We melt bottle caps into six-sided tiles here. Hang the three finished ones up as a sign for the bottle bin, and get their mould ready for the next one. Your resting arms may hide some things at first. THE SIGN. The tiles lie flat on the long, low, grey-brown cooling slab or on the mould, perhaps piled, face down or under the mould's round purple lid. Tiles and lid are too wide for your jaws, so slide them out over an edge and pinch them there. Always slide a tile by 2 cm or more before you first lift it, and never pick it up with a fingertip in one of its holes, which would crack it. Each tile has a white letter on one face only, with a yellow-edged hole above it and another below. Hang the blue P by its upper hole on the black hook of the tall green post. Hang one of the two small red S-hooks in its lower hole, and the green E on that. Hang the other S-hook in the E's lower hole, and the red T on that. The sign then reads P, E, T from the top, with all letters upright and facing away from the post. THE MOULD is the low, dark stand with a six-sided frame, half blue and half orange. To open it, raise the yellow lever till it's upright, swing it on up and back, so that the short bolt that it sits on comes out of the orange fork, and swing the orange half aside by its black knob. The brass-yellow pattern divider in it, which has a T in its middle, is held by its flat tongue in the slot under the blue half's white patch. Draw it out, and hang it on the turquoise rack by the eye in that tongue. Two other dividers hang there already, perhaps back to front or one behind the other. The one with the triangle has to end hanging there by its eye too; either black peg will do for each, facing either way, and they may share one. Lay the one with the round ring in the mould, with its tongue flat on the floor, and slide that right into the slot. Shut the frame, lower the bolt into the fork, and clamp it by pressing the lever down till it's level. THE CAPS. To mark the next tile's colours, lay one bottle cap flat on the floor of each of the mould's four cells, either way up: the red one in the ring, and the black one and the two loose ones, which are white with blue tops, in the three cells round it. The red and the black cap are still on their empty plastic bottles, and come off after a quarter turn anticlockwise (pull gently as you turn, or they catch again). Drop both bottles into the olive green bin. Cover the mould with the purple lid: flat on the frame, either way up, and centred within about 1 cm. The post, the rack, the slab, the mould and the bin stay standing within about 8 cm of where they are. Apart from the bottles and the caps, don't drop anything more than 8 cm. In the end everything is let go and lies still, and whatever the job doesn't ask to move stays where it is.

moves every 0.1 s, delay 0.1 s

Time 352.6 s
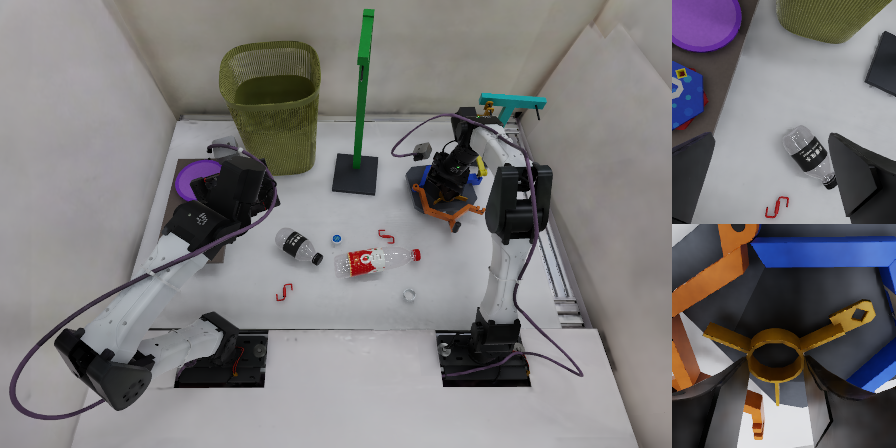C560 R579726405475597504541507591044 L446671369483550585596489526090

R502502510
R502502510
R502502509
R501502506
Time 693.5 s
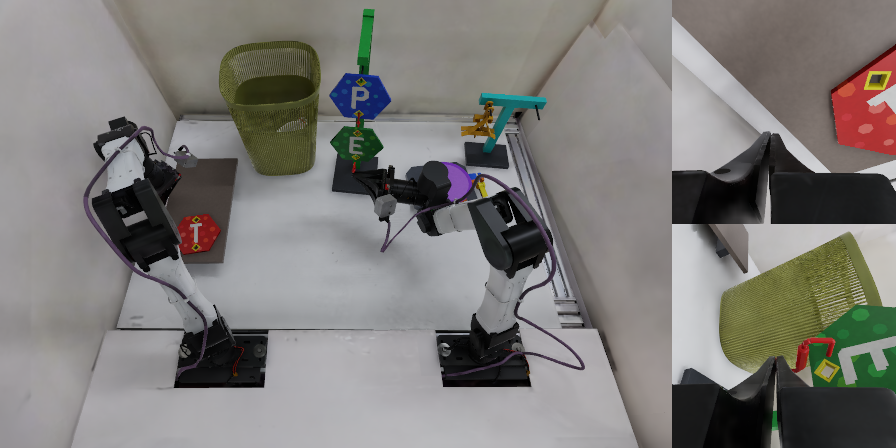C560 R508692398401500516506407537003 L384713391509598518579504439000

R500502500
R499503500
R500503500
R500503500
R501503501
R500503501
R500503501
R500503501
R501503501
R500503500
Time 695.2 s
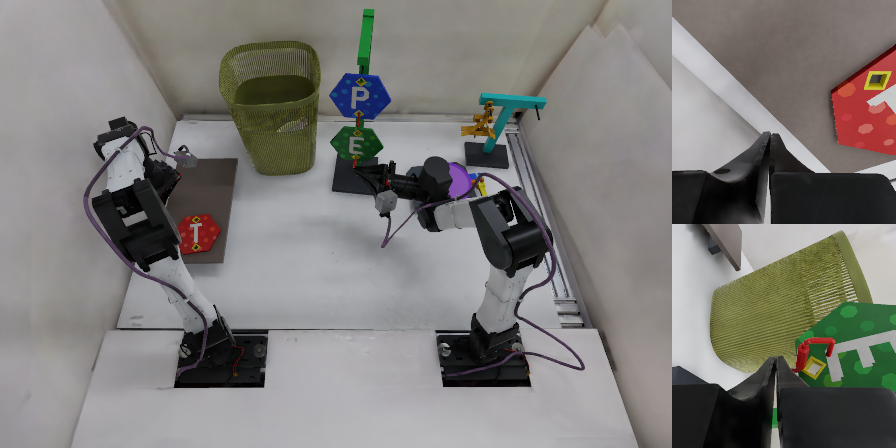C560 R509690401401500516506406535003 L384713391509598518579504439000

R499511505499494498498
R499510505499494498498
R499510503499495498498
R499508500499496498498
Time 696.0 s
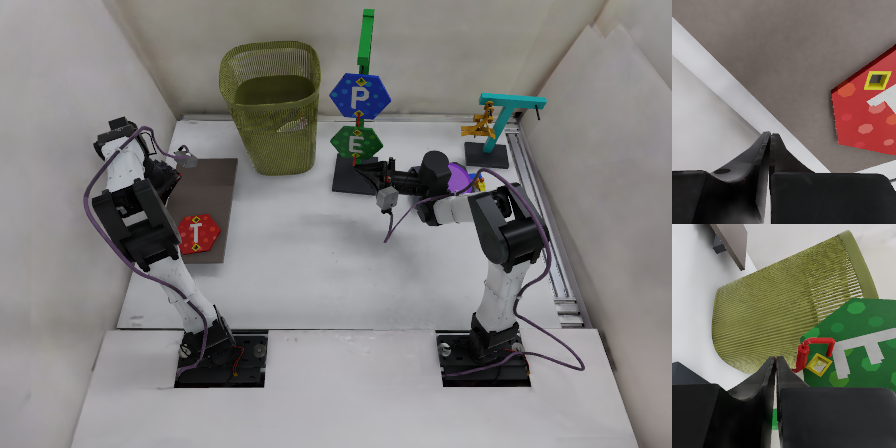C560 R508692402401502512503406535003 L384713391509598518579504439000

R500504500
R500502501
hold
hold
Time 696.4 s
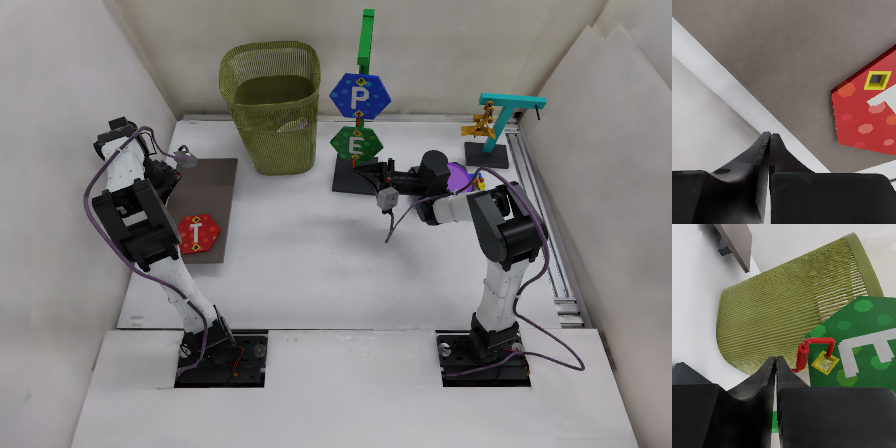C560 R508693402401502511502407536003 L384713391509598518579504439000

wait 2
R500500500500501502498
R501500500500502503498
R501500500500502503498
hold
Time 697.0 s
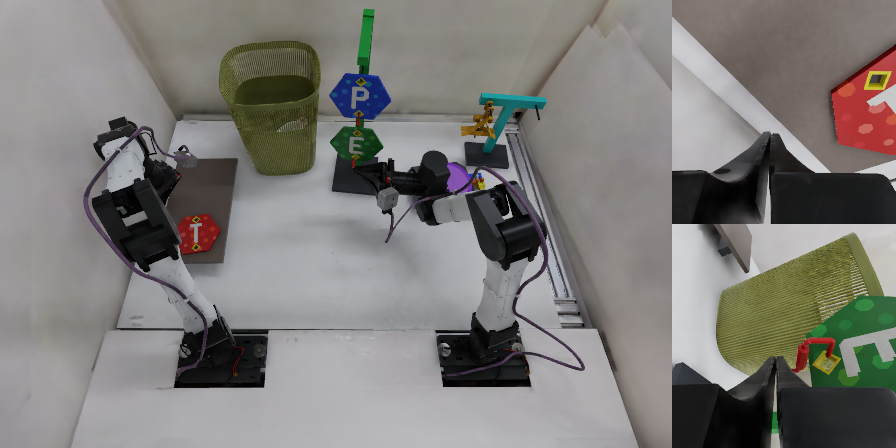C560 R508693403401501511503406535003 L384713391509598518579504439000

R501500500
R501502502
R502504503
R502503505
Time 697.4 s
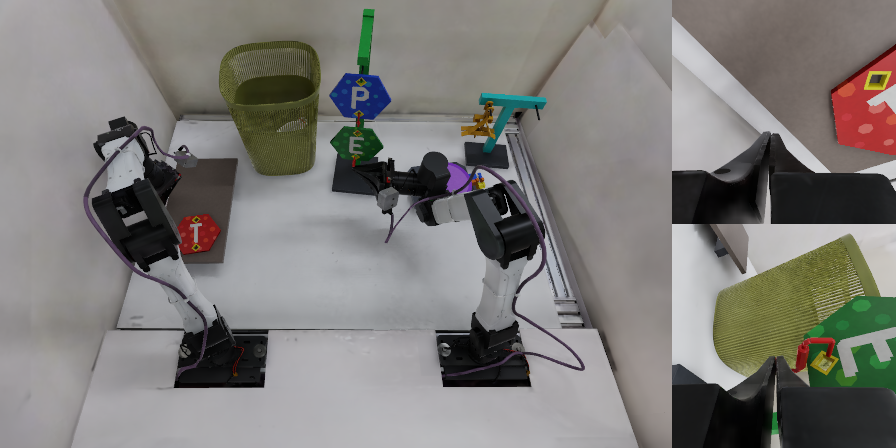C560 R508693403401500511503406535003 L384713391509598518579504439000

R502501506
R502499507
R501497506
R501497504
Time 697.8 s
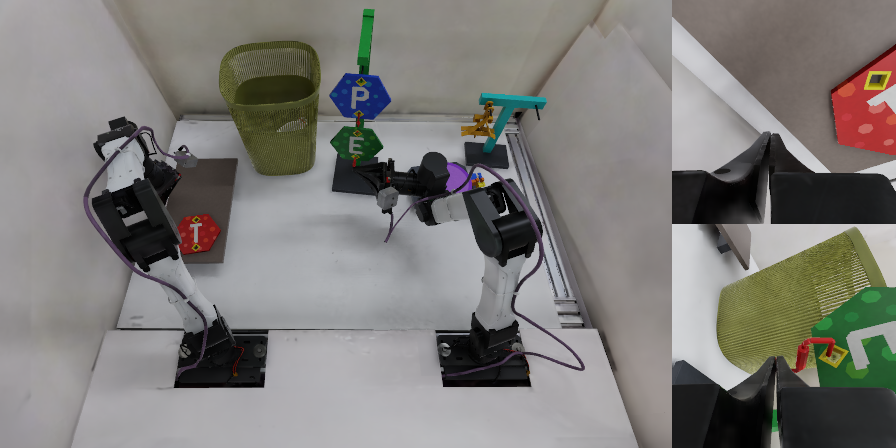C560 R509695404401501511503407536003 L384713391509598518579504439000

R501496502
R501496501
R500496501
R500497501
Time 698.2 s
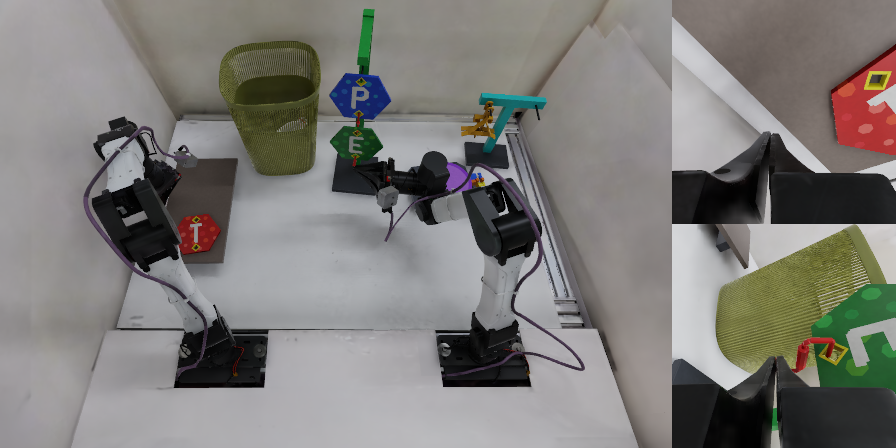C560 R509694405401500512504407536003 L384713391509598518579504439000

R500497501
hold
hold
hold
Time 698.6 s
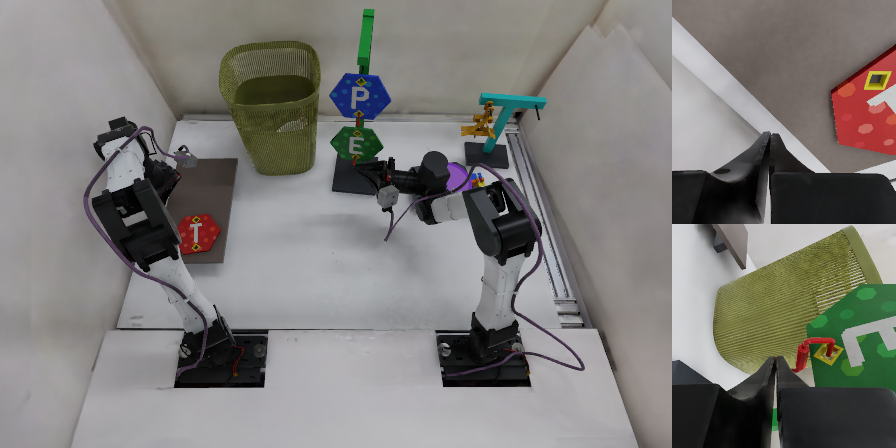C560 R509694405401500512504407536003 L384713391509598518579504439000

hold
R501501503
R501502506
R502503508
R502504509
R502503505495500500498
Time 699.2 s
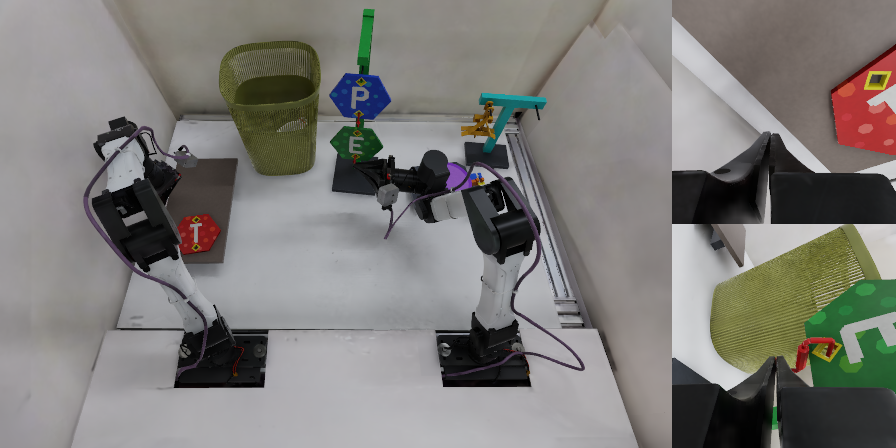C560 R509694407401499512505407535003 L384713391509598518579504439000

R500502501491500501498
R499502497488499501498
R499502496486499502498
R499501496485499502498
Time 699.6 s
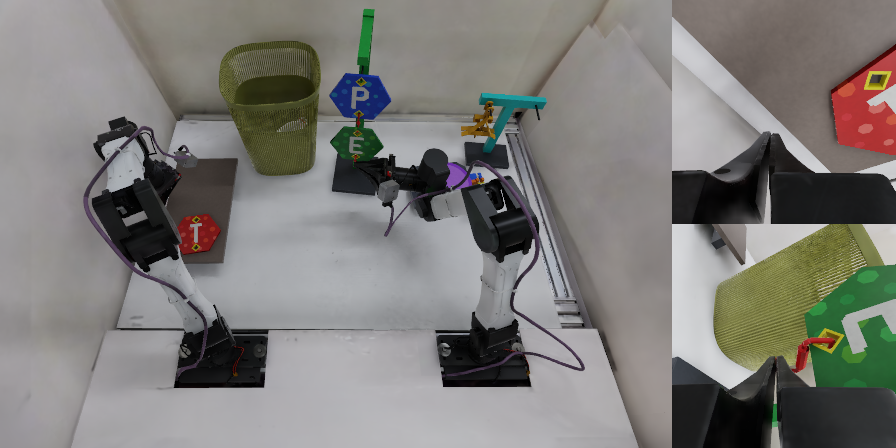C560 R509695408401499513506410542003 L384713391509598518579504439000

R499500496484499502498
R499499495483499502498
R499498494482499503498
R499498492481499503498
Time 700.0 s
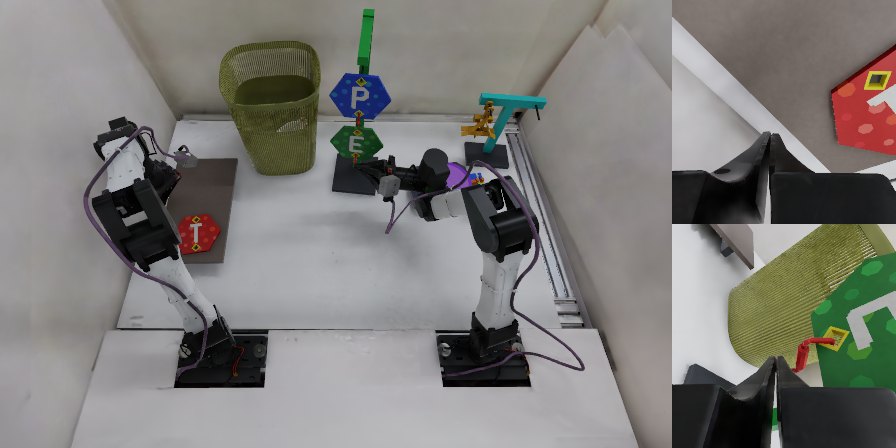C560 R509696407401499512508417555003 L384713391509598518579504439000

R499498491479499503498
R499498489482500502498
R498498487484500501498
R499499488489500500498
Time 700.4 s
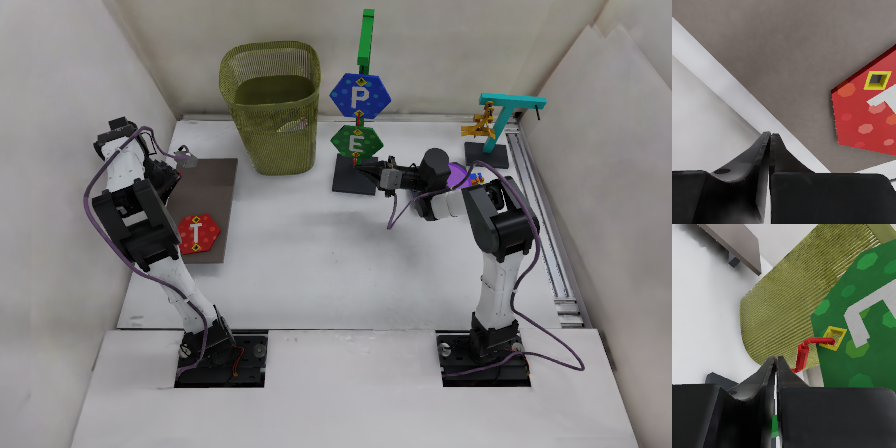C560 R509695406401497512510425565003 L384713391509598518579504439000

R500499490492500500498
R501499492495501500498
R501499493496501500498
R501500493496501499498
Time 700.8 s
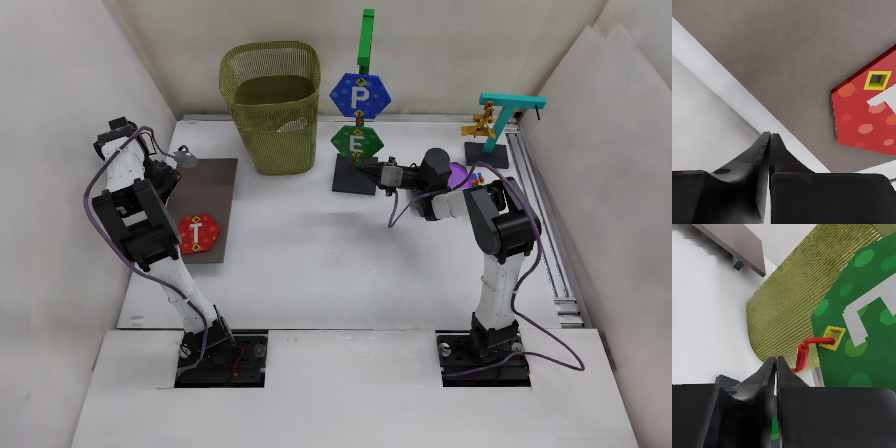C560 R509695405401497512510429569003 L384713391509598518579504439000

R501500493497501499498
R500500494
R499500497
R498500499
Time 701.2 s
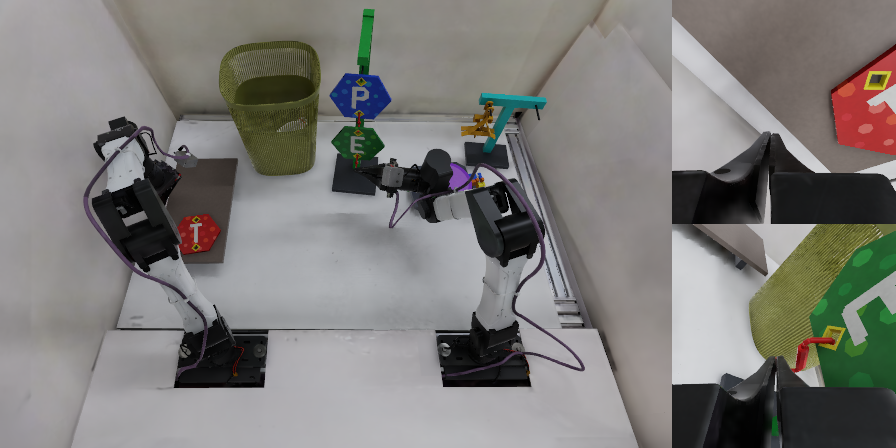C560 R510695404401498513511430571003 L384713391509598518579504439000

R498500499
R498500498
R498500499
hold
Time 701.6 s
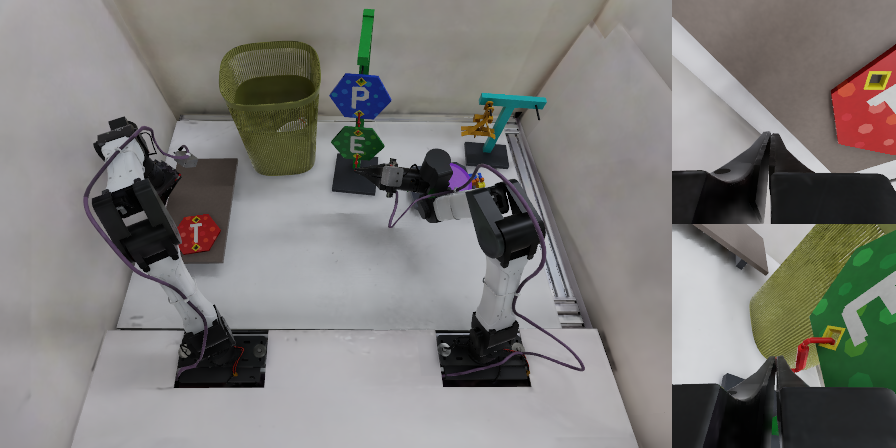C560 R510695404401498514511431571003 L384713391509598518579504439000

hold
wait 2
R500500500501499500514 L499501499498495497500
R500500500501499500508 L499501497496491493500
R500500500501499500507 L502505495496490493500
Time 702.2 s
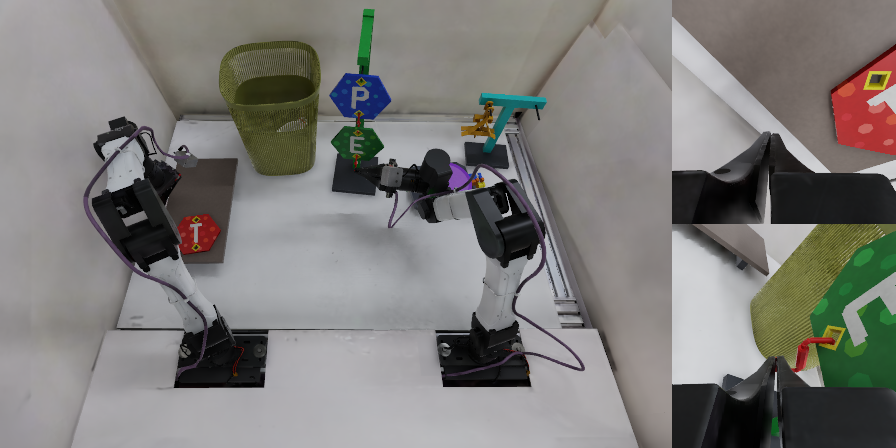C560 R509695404401499513511431572013 L383712390509598518580503441000

L507513494497491493500
R503500500 L515522491496494494500
R506500499 L519527489497496495500
R509500499 L517522493499498497500
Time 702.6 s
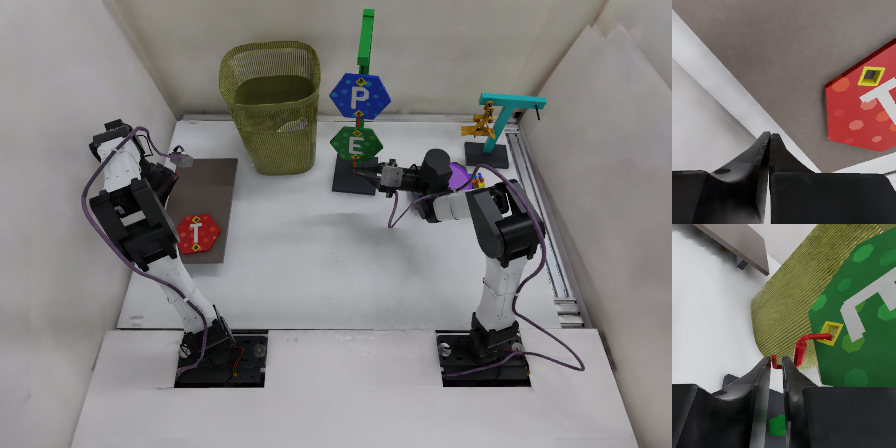C560 R509695404401499513510431572011 L384717386513598513585496447000

R511500498 L515514499
R516500497 L513507504505499500500
R521500497 L512506504505499500500
R524497496 L510505504504499499500
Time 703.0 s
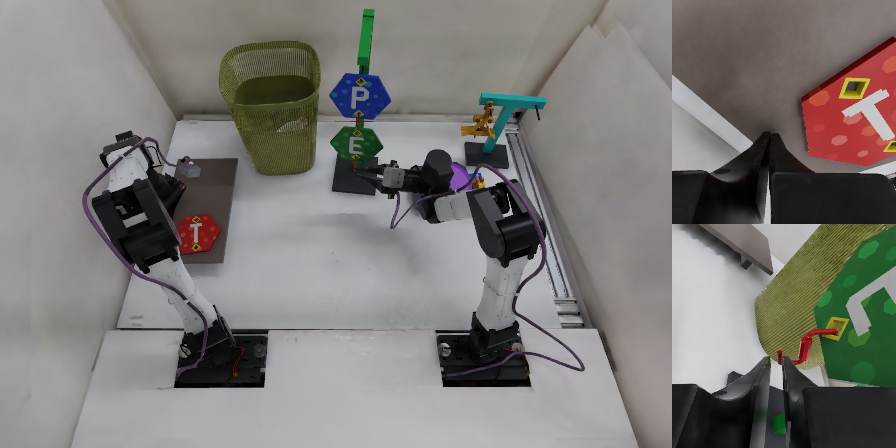C560 R512697403401500513510432573011 L388721384513598513585495448000

R522495496 L507503505
R518493495 L506502506
R513493495 L506502505
R512494495 L506502504
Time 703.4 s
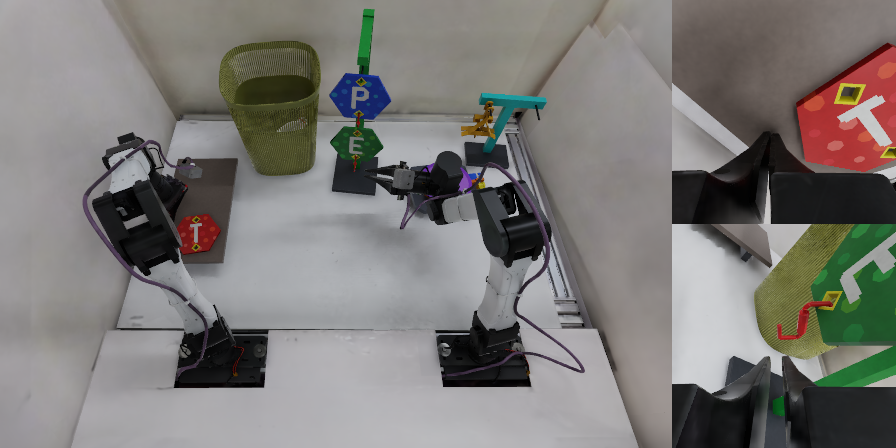C560 R517697403401499513510431572011 L388721384513598514585496448000

R512494495 L506502504
R513495496 L505501503
R514495496 L504501503
R511495497 L502501501
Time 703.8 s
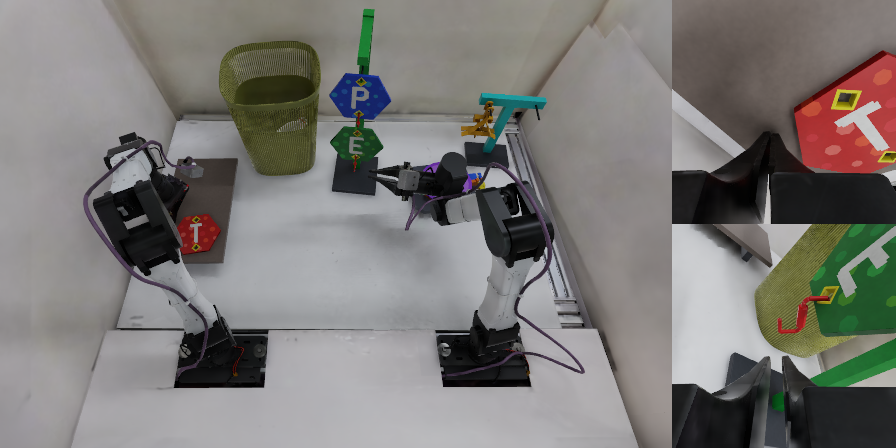C560 R519697402401499513510431571011 L389721385514598515585496448000

R508495497
R505495497
R504495497
R504496498
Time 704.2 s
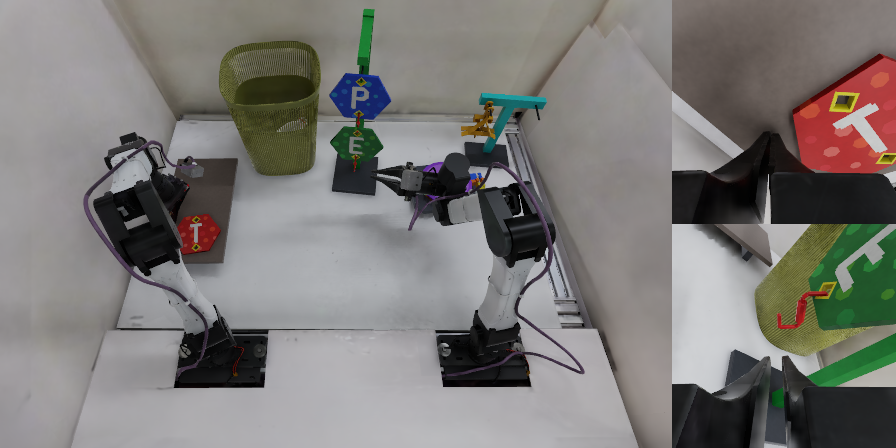C560 R520697402401499512510431571011 L389721385514598516585496448000

R504496498
R503497499
R502499499
hold
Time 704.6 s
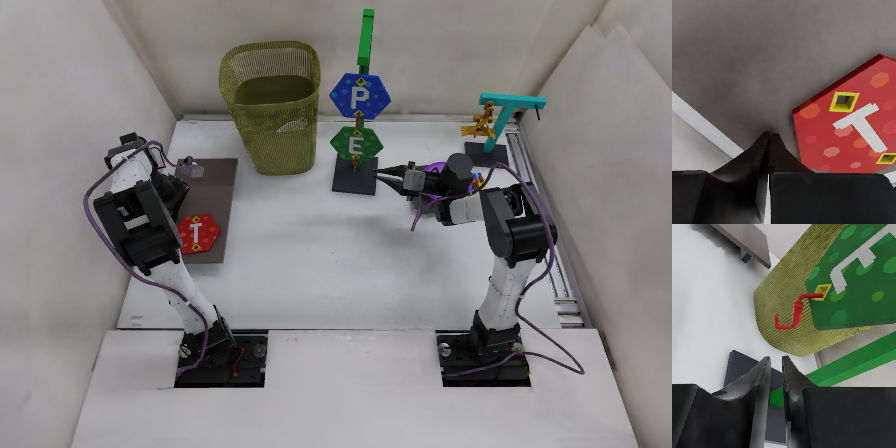C560 R521695401401498512510430571011 L389721385514598516585496448000

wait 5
L503500500
L505500500
L507500499
L510500499
L512500497
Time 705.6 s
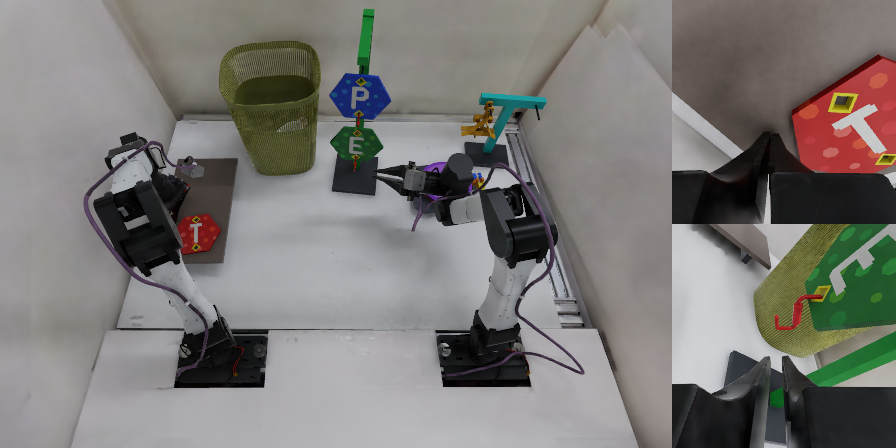C560 R521695401401498512510430571011 L390721385514598516585497448000

L514500494
L518500489
L522501485
L526501482
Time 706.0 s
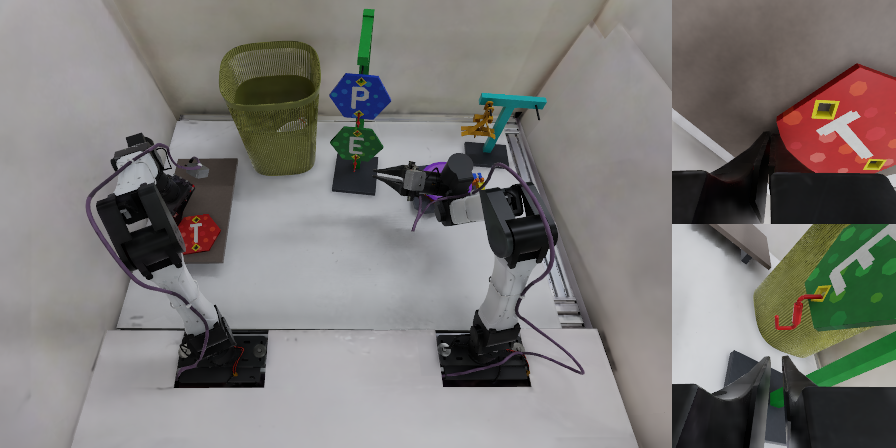C560 R521695401401498512510430571011 L394721384513597518585498447000

L525501482497499500500
L518501485497499500500
L514500486496498500500
L511500487497498500500
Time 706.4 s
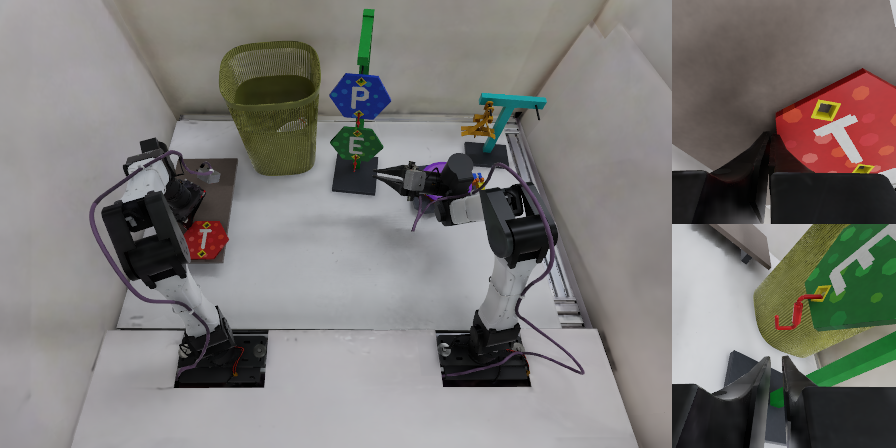C560 R521695401401498512510430571011 L401721381514597518584498446000

L511500487497498500500
L511500487497499500500
L509500489496499500500
L508500490497499500500
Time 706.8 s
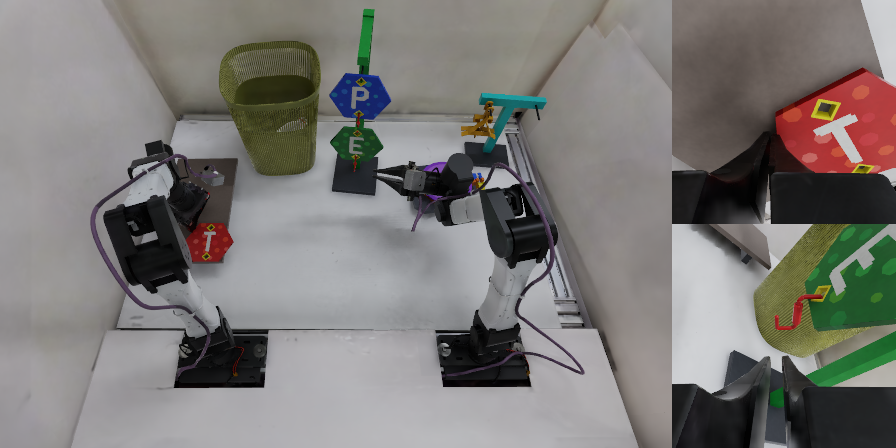C560 R521695401401498512510430571011 L404721379514597518585498447000

L508500489497498500500
L509500488497499500500
L507500490496499500500
L504500492497499501500
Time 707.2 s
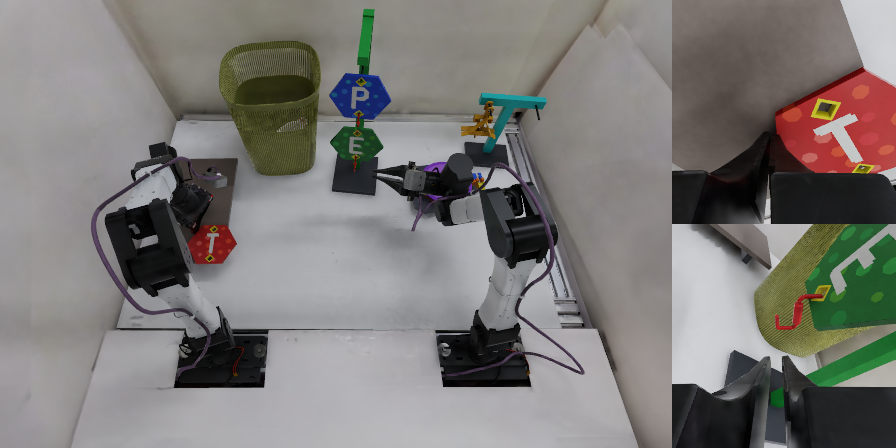C560 R521695401401498512510430571011 L406721377514597518585498447000

L502500493497499501500
L501500493497499501500
L501500493496499501500
L500500493496499501500
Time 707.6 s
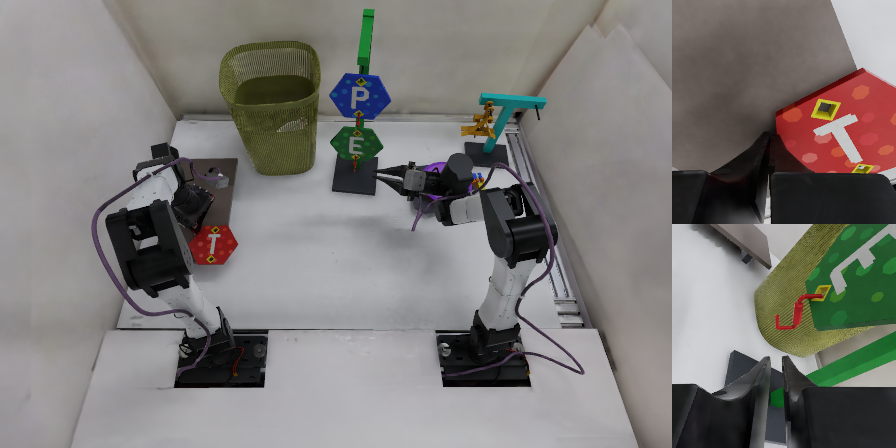C560 R521695401401498512510430571011 L407721377514597518585498447000

L500500494497499501500
L498500495497499501500
L497500496
L497500498
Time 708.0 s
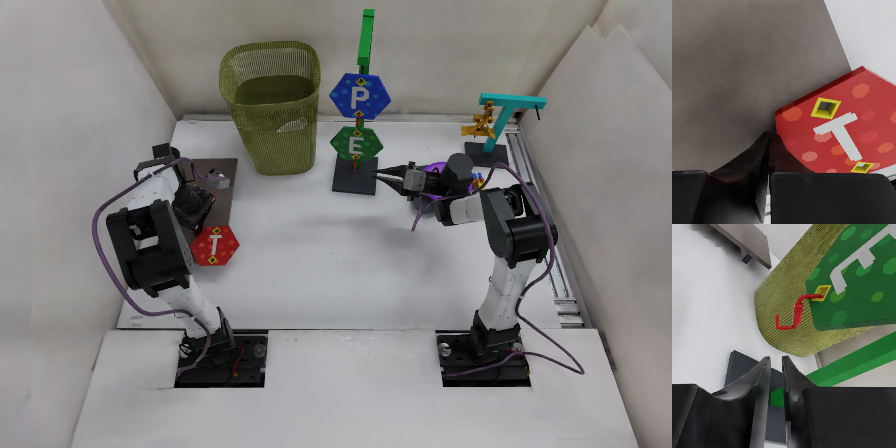C560 R521695401401498512510430571011 L407721376515598516585496448000

L497500499
L497500501
L498500502
L498500503
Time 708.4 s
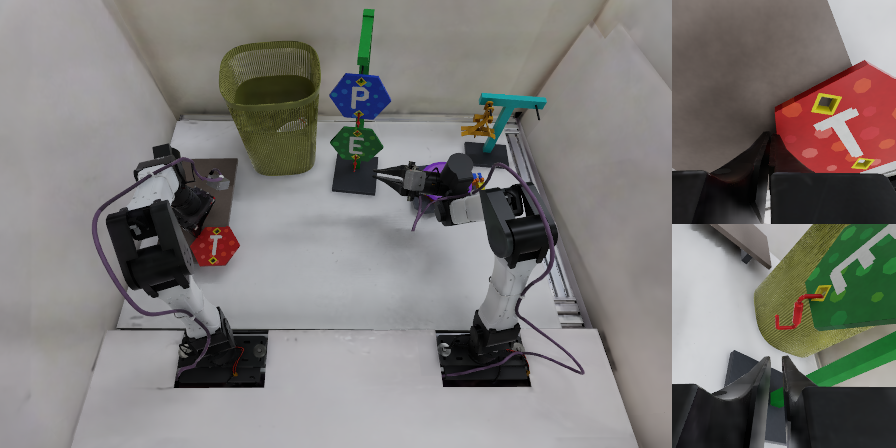C560 R521695401401498512510430571011 L407721375514598515585496448000

L498500503
L499500503
L499500503
L499500503
L499500502
L499500502
hold
R499501488491501500500 L495499504
R498502476483502500500 L491499506
R497502465476502500500 L488498509
R495498463474502501500 L486498509
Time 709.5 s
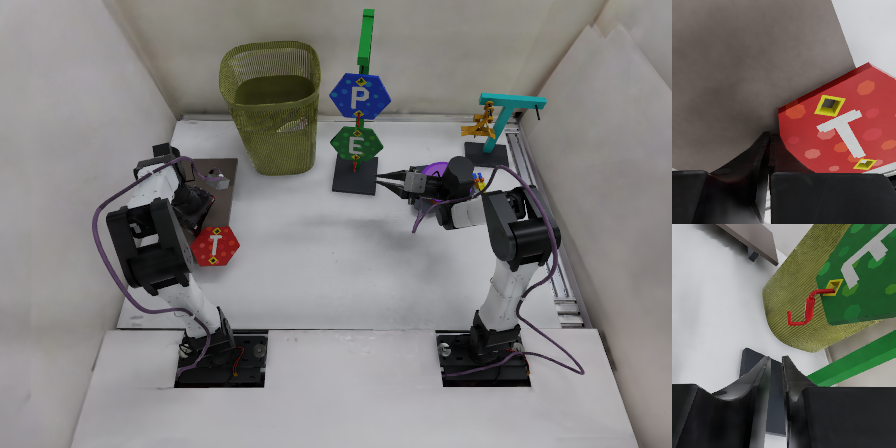C560 R523697396401500514511438578011 L406721376514598514585496448000

R488500466472502501500 L488492507
R482507469469502501500 L491485505
R475511475467502501508 L494479503
R472513480466503501508 L495476501
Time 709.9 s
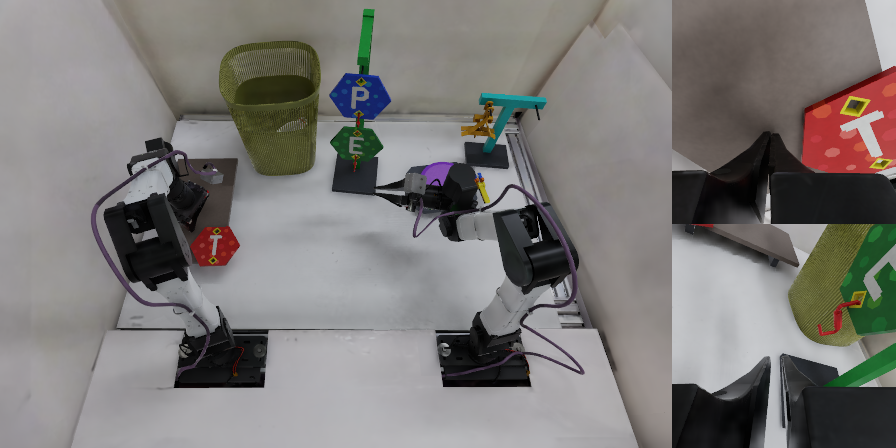C560 R519697386401503516513459590012 L403718380513598516586497449000

R468514485466503501512 L494476501
R466514488467503501507 L492475502
R464511490468504501511 L491475503
R462509493469504502507 L492475503
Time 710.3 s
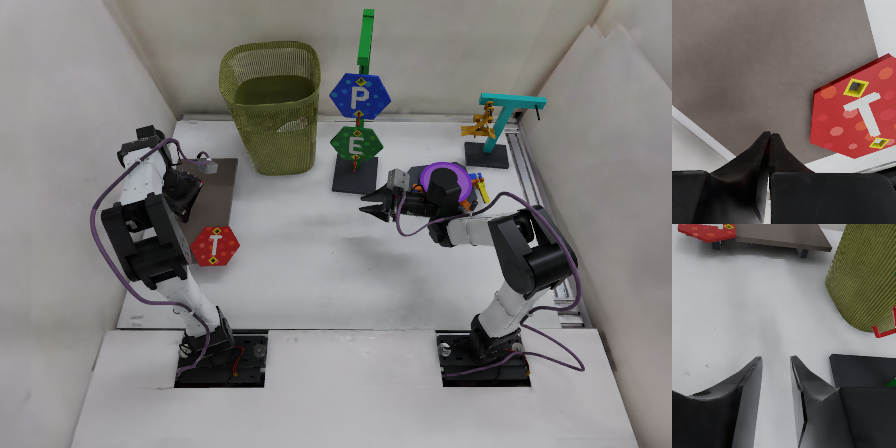C560 R511701381402507516515484598025 L401711382512598517586498449000

R461509495469504502511 L493477502498502499500
R461511496468504501507 L494479502498502498500
R461511495468504501511 L494481501498502498500
R461509495469503502507 L493482502497502498500
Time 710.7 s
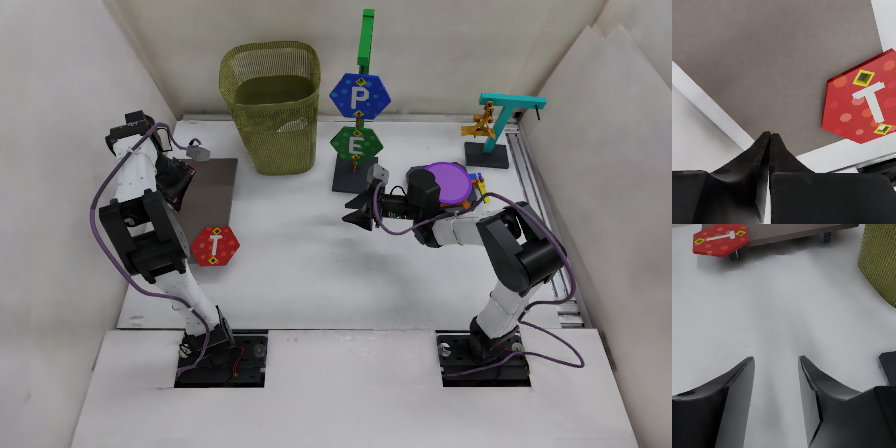C560 R500705377402513517519516597038 L397703386512598518586499449000

R460509493469503502511 L493482503498502498500
R460510493469503502507 L494481503498502498500
R459509492469503502511 L497487499498502498500
R459507492470503502507 L500493496498502498500
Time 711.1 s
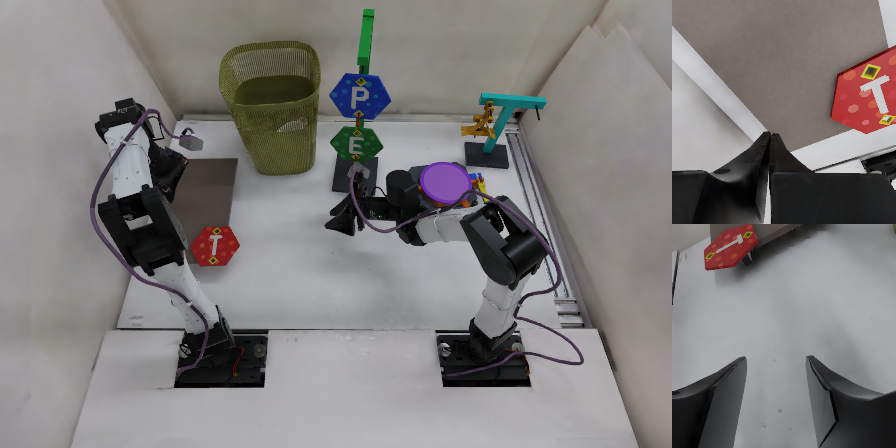C560 R489709374403517516522543588051 L394698389512598518586499449000

R459507492470503502511 L502498494498502498500
R459507491470503502507 L502500495498502498500
R459507491470503503505 L501500497
R458507490469503503500 L501500498
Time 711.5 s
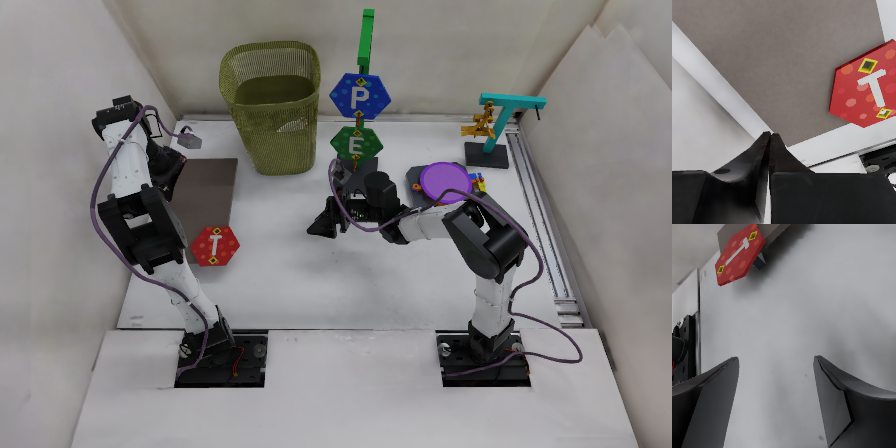C560 R479713371403521514525565572062 L395698388513598516586497448000

R458507490469502503500
R458506490470502503500
R458505489470502503500
R458506488470502503500
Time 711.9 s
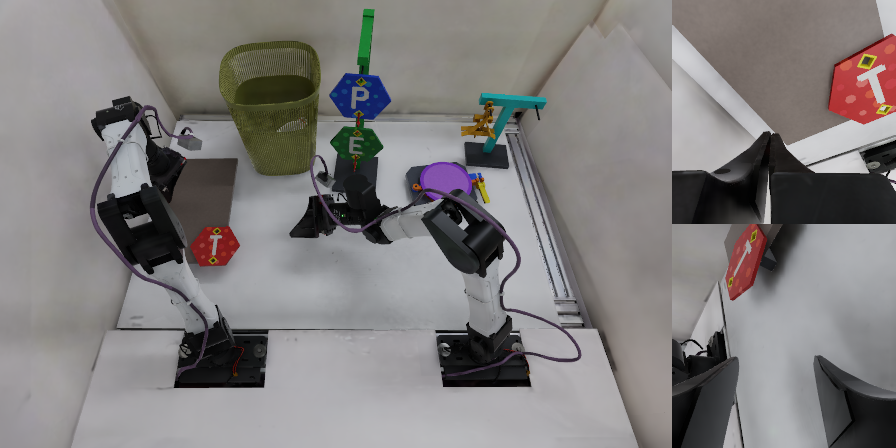C560 R468716369404524511526583549062 L395698387513598515585497447000

R457506487470502503500
R457506487470502503500
R458506487470502503500
R459505488470502503500
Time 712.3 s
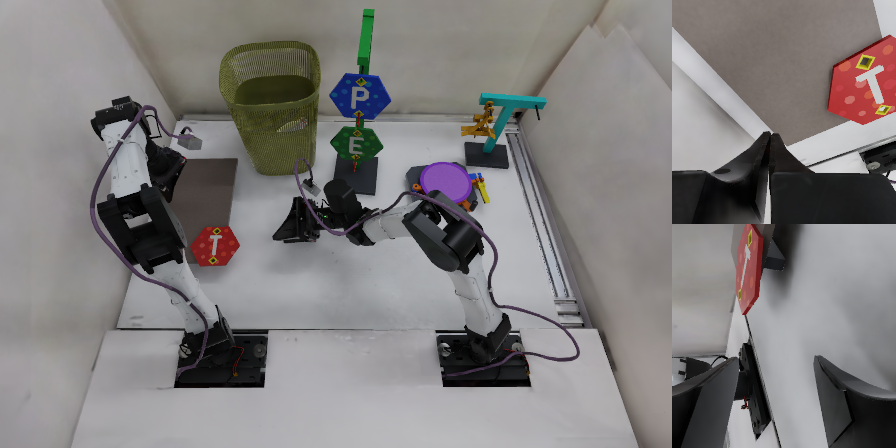C560 R457720365404526507527593524062 L395698387514598515585496447000

R469502490478501503500
R471501492482501503500
R474500493486500503500
R472500494489500503500
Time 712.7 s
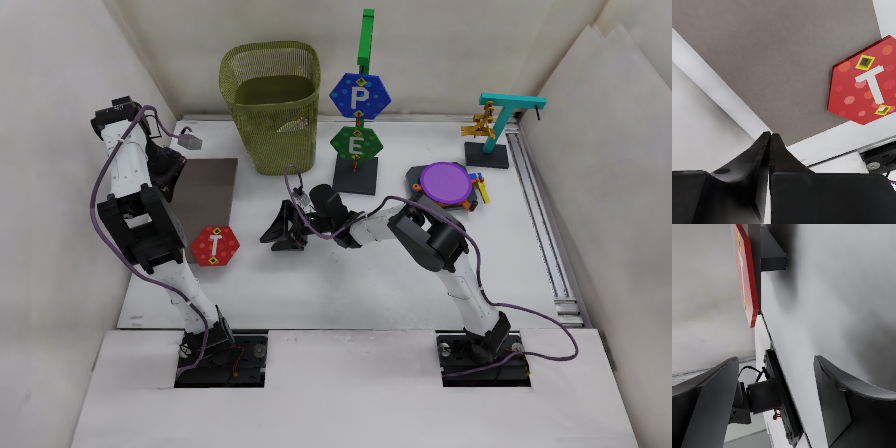C560 R450721364404527504527596503062 L395698387514598515585496447000

R477500493492499503500
R480502492494499502500
R482501494497499502500
R482500496499499503500
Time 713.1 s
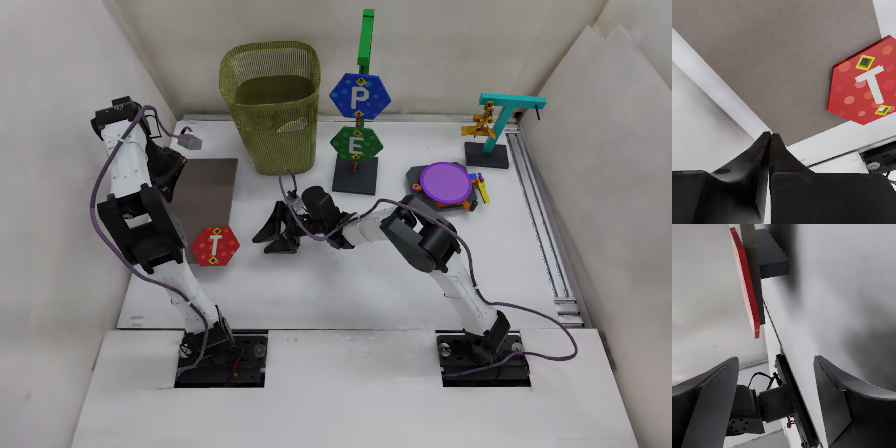C560 R446722363404527503527596497062 L395698387514598515585496447000

R482501495500498503500
R482501495500498503500
R481501495500498503500
R484500494500498503500
